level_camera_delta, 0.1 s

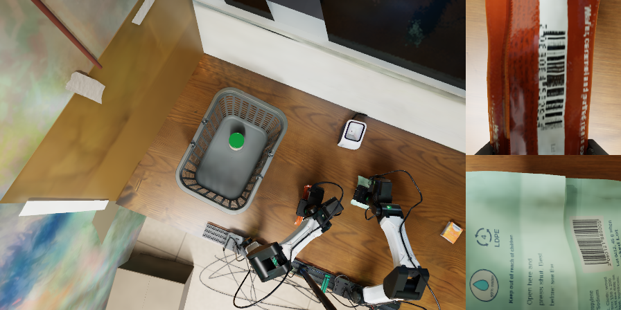R 574 1324 16, 11 95 28, 95 -1 -32, 64. L 314 1292 -40, 4 98 21, 96 2 -29, 38. Camera 1390, 0 99 14, 100 0 0

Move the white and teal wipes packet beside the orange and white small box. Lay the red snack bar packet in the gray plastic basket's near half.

R500494503501500500489 L502496502501500498498
